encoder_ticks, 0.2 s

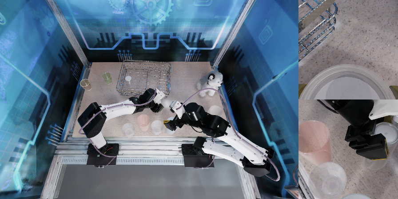R joints 55 41 52 -49 0 0, 138 -109 254, 46 65 -60, 82 -58 0, 92. L joints -51 97 62 -9 0 -1, 286 -52 119, 44 -55 -71, -78 -63 0, 65. Camera -170 1 957, 50 1 -87, 1 -100 0
2676,2510,2639,1496,2051,2051,92,1465,3156,2752,1941,2049,2040,65

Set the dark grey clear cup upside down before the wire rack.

2676,2510,2639,1496,2051,2051,93,1465,3156,2752,1941,2049,2040,57
